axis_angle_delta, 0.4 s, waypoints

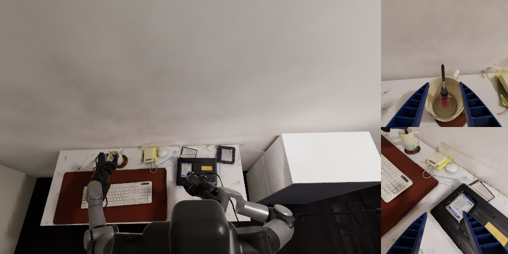R 326 9 186, 53 55 -64, 73 -69 1, 60. L 506 486 122, 88 -7 -46, -7 -100 2, 51. Camera 53 -17 1366, 46 0 -89, -3 -100 -2

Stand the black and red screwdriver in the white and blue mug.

right position: 0.0 0.0 0.0; gripper: 6.0
left position: -8.2 0.8 6.5; rotation: 0.87 0.16 -0.47 1.2; gripper: 6.0
